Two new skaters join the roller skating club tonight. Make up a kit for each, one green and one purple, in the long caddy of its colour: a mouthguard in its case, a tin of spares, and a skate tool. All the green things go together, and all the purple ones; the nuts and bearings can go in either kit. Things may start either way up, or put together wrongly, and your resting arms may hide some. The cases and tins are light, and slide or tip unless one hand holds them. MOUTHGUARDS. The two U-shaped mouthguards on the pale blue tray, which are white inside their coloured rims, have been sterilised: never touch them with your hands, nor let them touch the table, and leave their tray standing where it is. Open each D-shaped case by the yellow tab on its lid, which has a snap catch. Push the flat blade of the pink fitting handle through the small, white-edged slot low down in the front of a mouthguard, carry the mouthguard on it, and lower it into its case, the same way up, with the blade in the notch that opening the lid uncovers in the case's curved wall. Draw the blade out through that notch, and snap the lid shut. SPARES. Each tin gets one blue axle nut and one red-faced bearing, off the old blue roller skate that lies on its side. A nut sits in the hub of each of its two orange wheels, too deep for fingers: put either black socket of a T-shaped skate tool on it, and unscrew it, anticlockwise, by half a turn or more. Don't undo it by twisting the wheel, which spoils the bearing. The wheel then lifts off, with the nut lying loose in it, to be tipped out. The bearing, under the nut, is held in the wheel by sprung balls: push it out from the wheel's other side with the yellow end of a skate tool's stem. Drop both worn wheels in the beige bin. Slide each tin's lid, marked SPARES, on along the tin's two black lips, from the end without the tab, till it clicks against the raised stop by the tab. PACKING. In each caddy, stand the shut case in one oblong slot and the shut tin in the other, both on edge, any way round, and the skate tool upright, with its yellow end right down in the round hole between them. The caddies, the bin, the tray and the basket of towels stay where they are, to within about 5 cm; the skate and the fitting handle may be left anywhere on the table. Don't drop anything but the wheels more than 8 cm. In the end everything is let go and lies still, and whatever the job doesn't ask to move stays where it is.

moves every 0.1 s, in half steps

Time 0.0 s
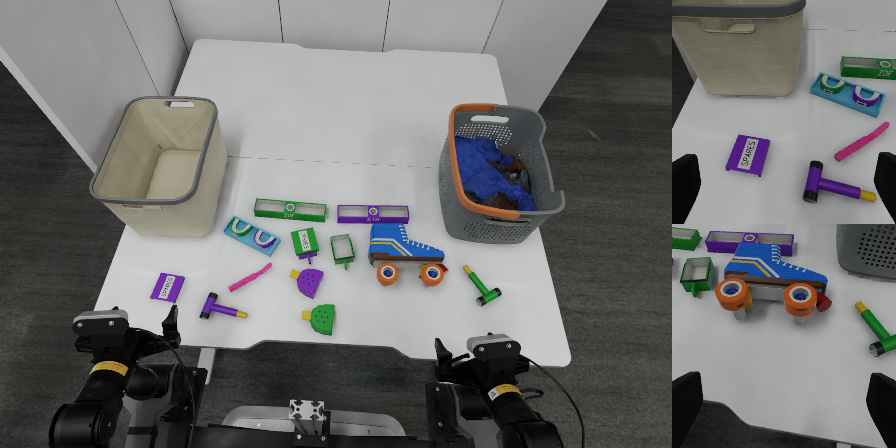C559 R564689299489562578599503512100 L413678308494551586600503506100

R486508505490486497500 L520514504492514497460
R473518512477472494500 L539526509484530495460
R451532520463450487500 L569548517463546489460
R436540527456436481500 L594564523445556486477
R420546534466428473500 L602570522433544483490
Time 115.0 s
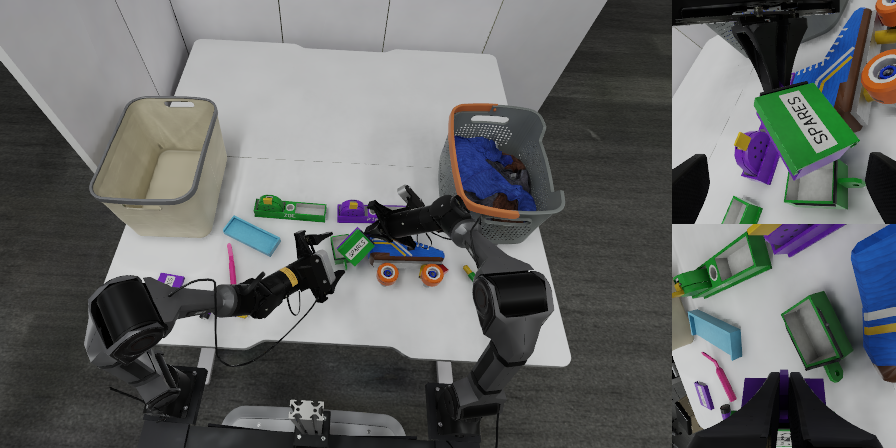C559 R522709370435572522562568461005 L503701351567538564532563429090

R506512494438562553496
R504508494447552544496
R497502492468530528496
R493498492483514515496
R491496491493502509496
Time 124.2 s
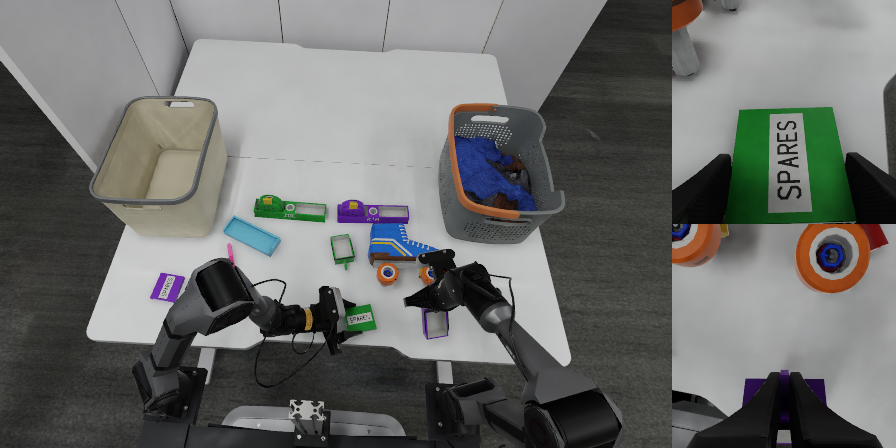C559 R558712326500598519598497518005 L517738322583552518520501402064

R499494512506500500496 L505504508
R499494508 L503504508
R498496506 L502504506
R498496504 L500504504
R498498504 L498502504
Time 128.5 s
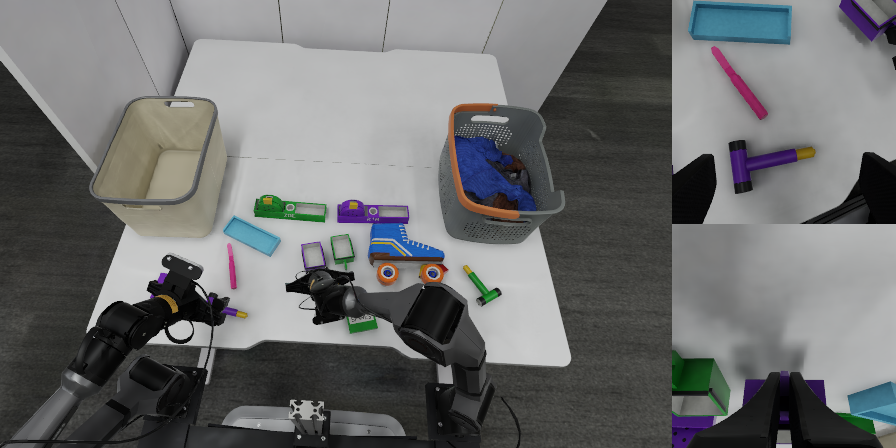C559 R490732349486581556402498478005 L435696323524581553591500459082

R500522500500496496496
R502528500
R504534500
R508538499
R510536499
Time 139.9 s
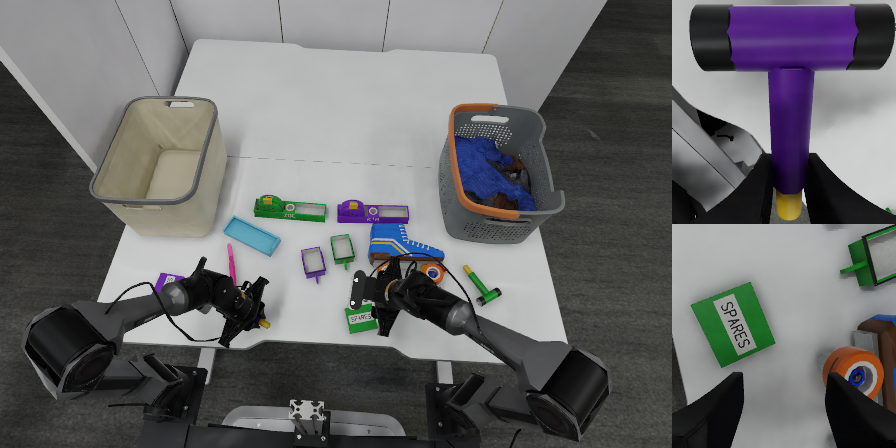C559 R524708328481594530524475594049 L457725316528596502550484585018

R383384519462580583500 L495418466552572466490
R383384517456576582500 L510414477560574465490
R379390515446570578500 L532410496564580469490
R379398515438566577500 L547408507566582475490
R379408515427560572500 L568408523565586479490
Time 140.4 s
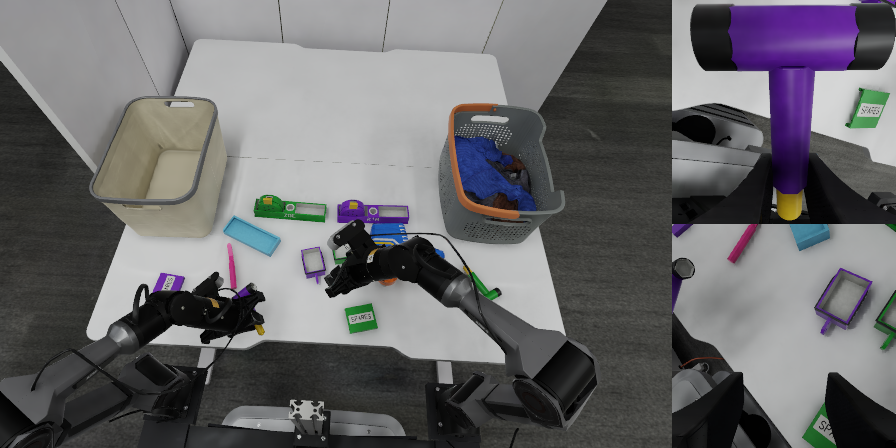C559 R499687332445581519569531565049 L461710313552584514577446534018

R379418515421556568500 L587400538563588481490
R407442511438538551500 L587410542553576484490
R436462507456524533500 L577428538543562489490
R466478503479510518500 L548458522525538492490
R484486501491504509500 L525476510514520495490
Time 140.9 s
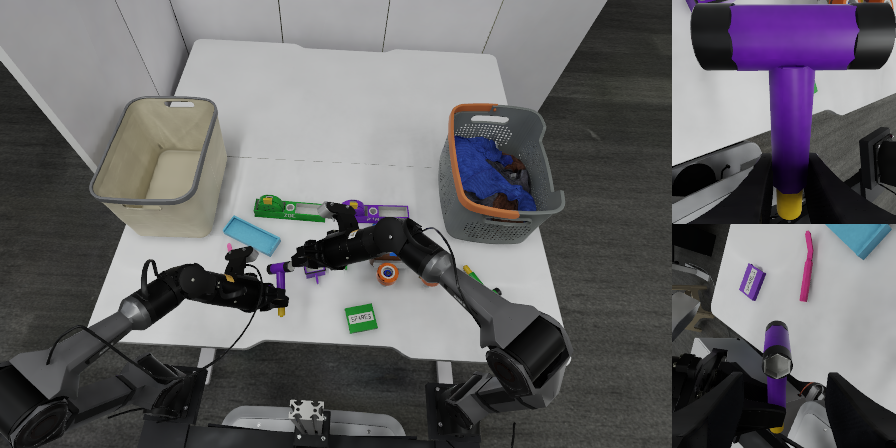C559 R484680335428569508568567529049 L475697319565575512576437483018

R492490499 L510486503506508498490
R494490500 L506488502
R496490500 L506486504
R496492500 L504488504
R496490500 L504490504
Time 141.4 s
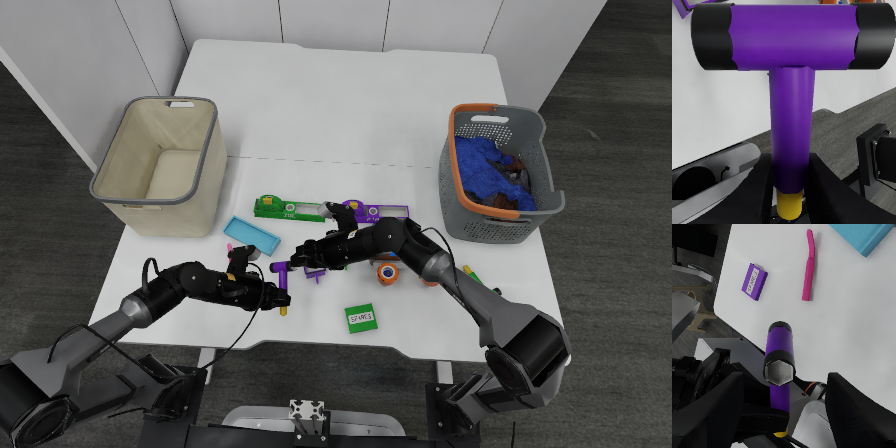C559 R484680335428569508568568528049 L476696319566574511575437480018

R496490500 L502494502
R496492500
R498492500
R498496498
hold
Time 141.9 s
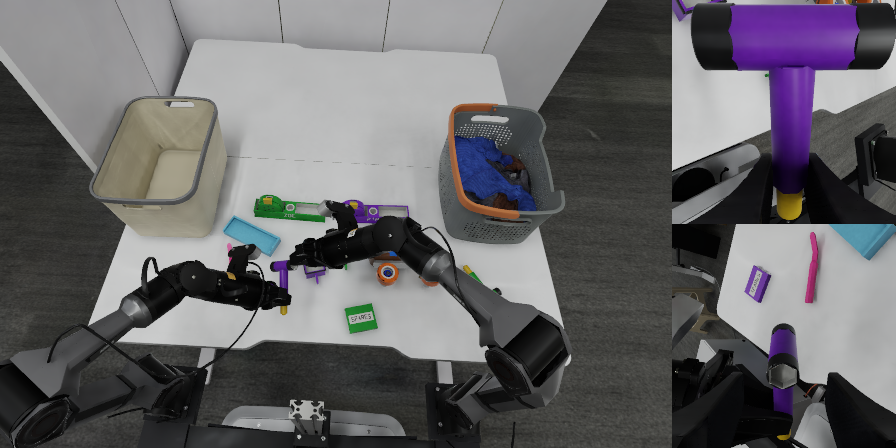C559 R483679335427568508567569528049 L476695320566574511575437480018

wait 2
R482516497
R462532497
R452542500502498500500
R450544502
R458536505
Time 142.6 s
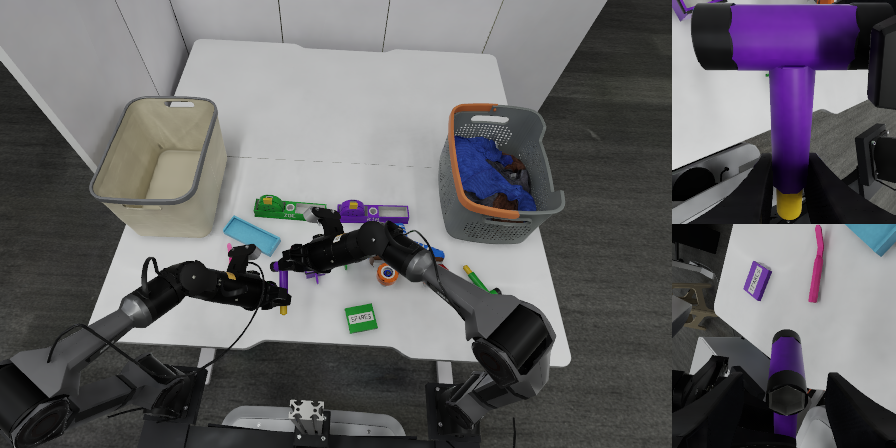C559 R476685334427568507567568529049 L476695320566574511575437480018

R466528507
R480516505
R488504505
R494498504504502502461
R496498504502502502461
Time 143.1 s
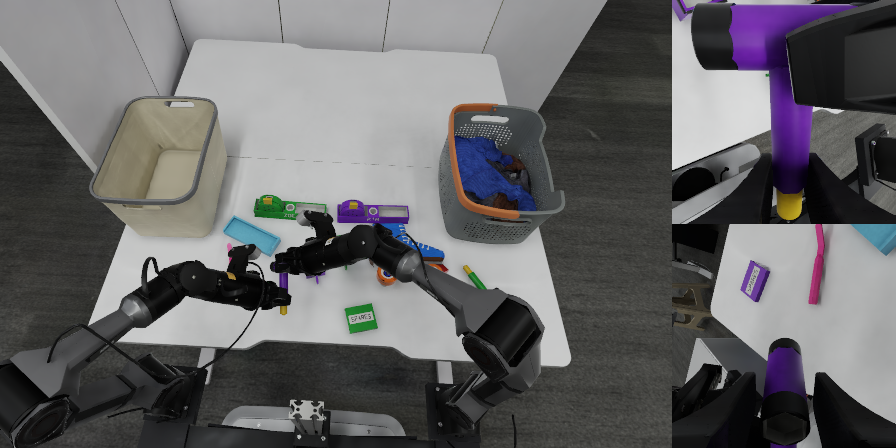C559 R473688335427568507567568529028 L476695320566574511575437480018

R496498502502502500476
R496500502502500500490
R496500502502502500490
R496498502502500500490
hold
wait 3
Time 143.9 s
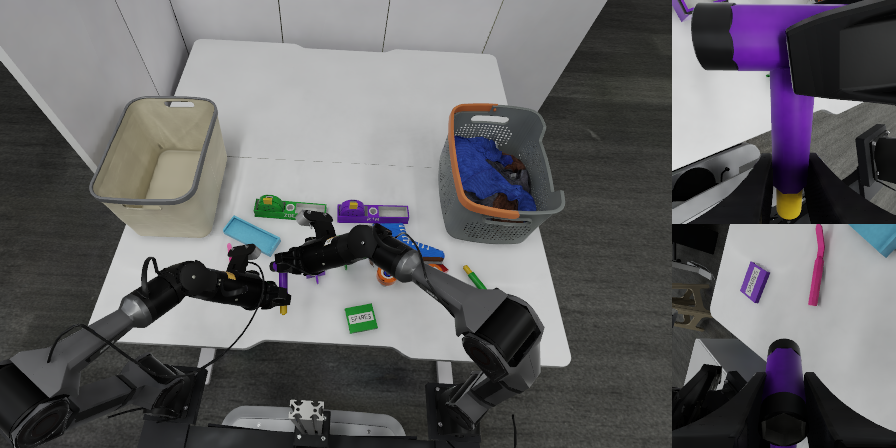C559 R473688335428568507567568529022 L476695320566574511575437480018

L500500498500500500519
L500500498500500500520
L500500500500500498513
R506500500
R506502500
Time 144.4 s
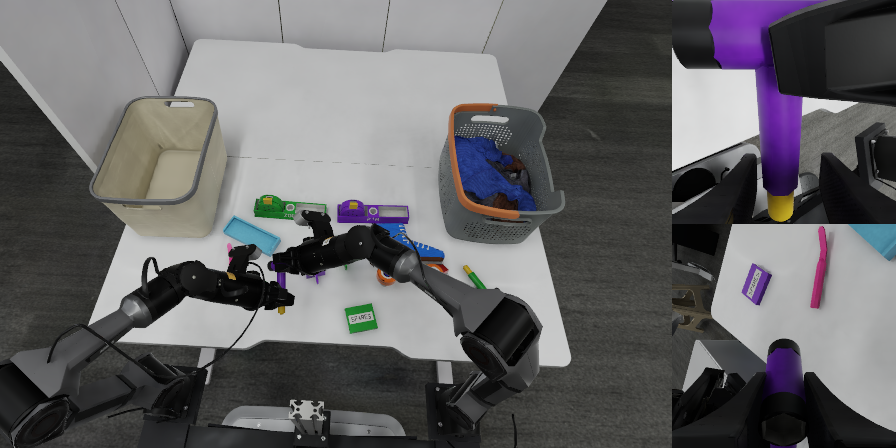C559 R472688335427568508567568530022 L476695319566574511574437479036

R506500500
R504500498
R504502498
R504500498
R504500498 L498504498
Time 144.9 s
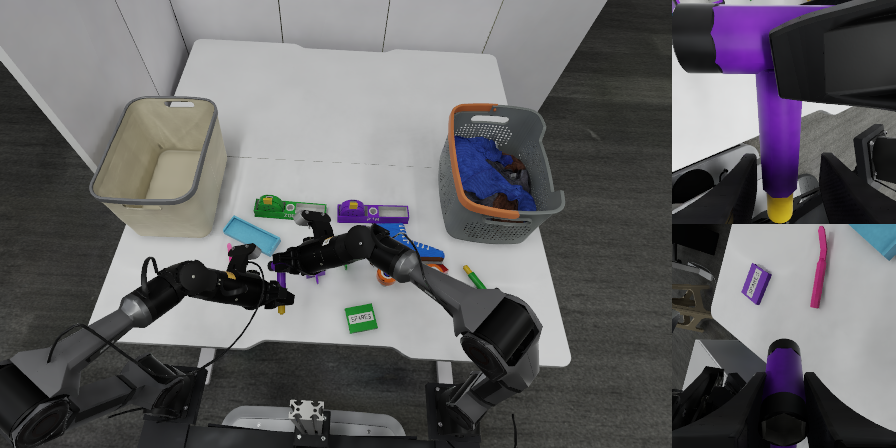C559 R472688335427568508567568530022 L476695320567574512574436479036

R504502498 L500504496
L500502496
hold
hold
hold
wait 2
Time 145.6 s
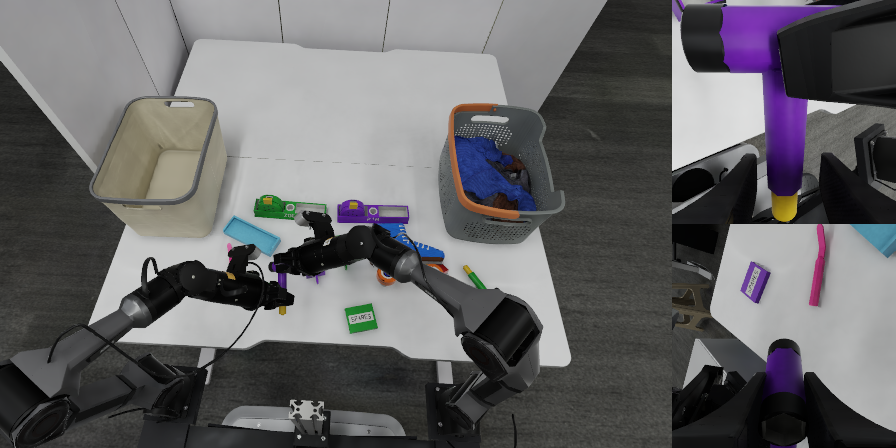C559 R472688335427568508567568530022 L476695320567574511574436480036

hold
L480480498
L462460495
L449444492
L447436492
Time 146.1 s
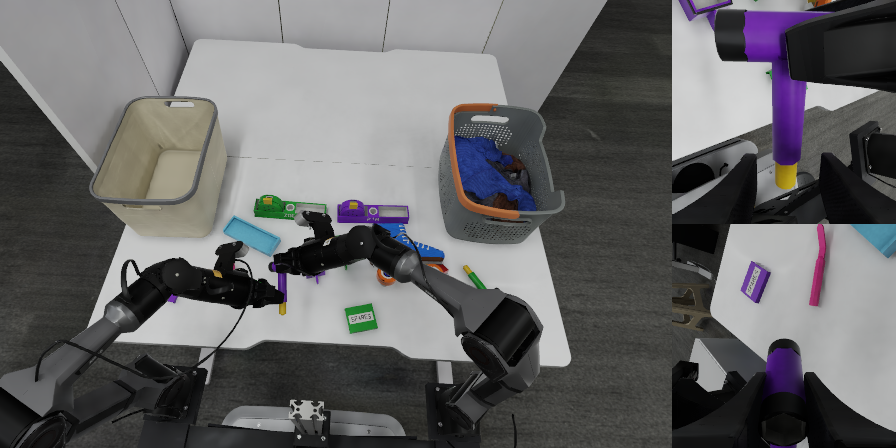C559 R473688335427568508567568530022 L470689319567573511574435481036

R526506504490512497490 L463456495
R555512510481522491490 L482476497
R598520517465540485490 L494490502
R628528522456552479490 L496492506
R646532523450564478490 L498492506
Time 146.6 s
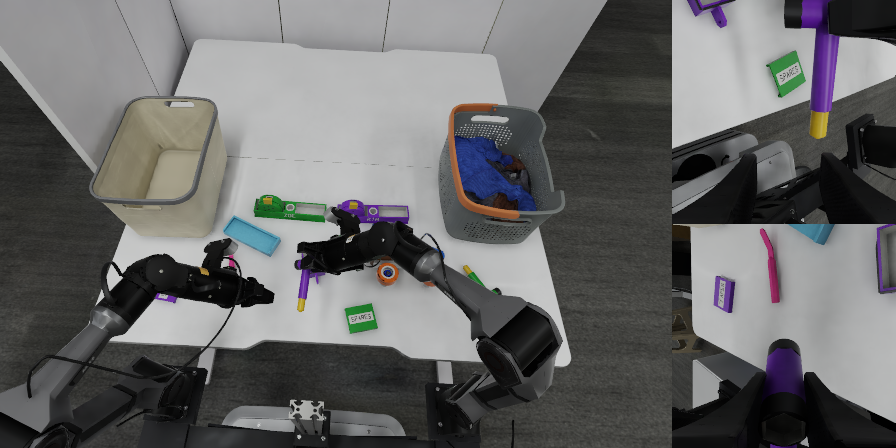C559 R489691338435575510576565501022 L467686317567574510574435481036

R652532521450570478490 L498492506
R654532520450576476490 L498494504
R654532520450580476490 L500498502
R654532520452584476490 L500500502
R654532520452586476490
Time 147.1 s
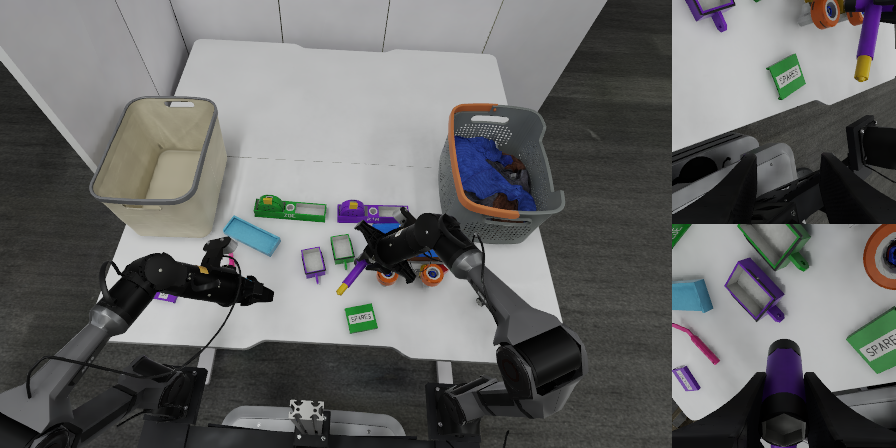C559 R520696343455588513567543440022 L467685318567574511574436480036

R654532518454590475490
R656530518454592473490
R656526520456596473490
R656526522456598471490
R634526518462584475490
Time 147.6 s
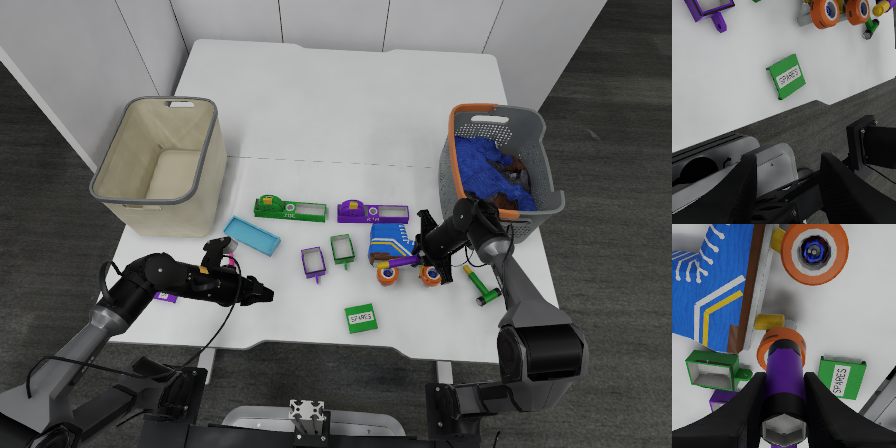C559 R552700348478597507518511402022 L467685318567574511574436480036

R611522514468570478490
R567516507481542485490
R534510501489522491490
R514508501494508494490
R508506501496504496490
